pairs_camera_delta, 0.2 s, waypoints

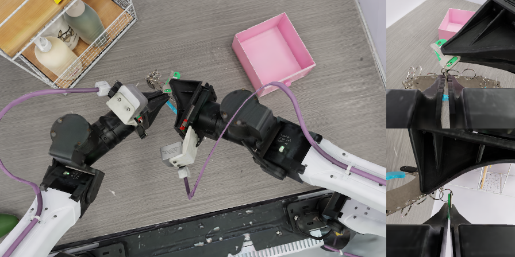R -38 -82 564, -86 -32 41, -27 -39 -88, 4. L -64 -66 588, 74 -63 24, 67 73 -14, 2. Camera 764, 0 -18 -98

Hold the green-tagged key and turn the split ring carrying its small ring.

R: position x=+2 y=-2 z=+0 rotation rx=+0.1 ry=-0.2 rz=+0.1 grip=-4 | L: position x=+0 y=+4 z=-1 rotation rx=+4.8 ry=+7.2 rz=+4.9 grip=-2
